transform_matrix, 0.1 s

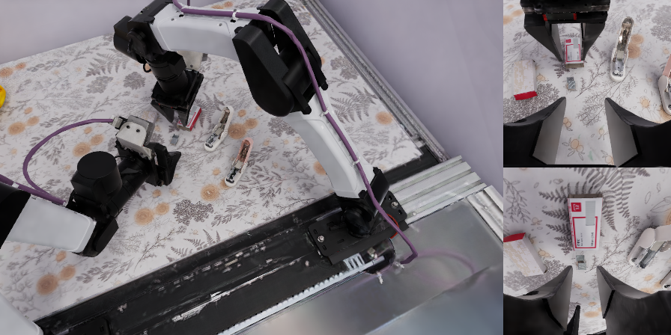R 378 -54 53, 13 -12 -98, -68 -73 0, 32. L 300 0 63, 64 -73 -22, -75 -66 2, 50. Camera -124 -12 690, 43 -19 -88, -41 -91 0
right matrix: 0.717 -0.684 0.131 0.378 -0.674 -0.729 -0.118 -0.054 0.176 -0.004 -0.984 0.053; gripper: 0.032
left matrix: 0.159 -0.748 0.645 0.300 -0.156 -0.664 -0.731 0.000 0.975 0.016 -0.222 0.063; gripper: 0.050

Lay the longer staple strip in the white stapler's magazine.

right matrix: 0.720 -0.692 0.051 0.364 -0.691 -0.722 -0.036 -0.036 0.062 -0.009 -0.998 0.052
left matrix: 0.156 -0.795 0.586 0.270 -0.192 -0.607 -0.771 -0.007 0.969 0.008 -0.247 0.065
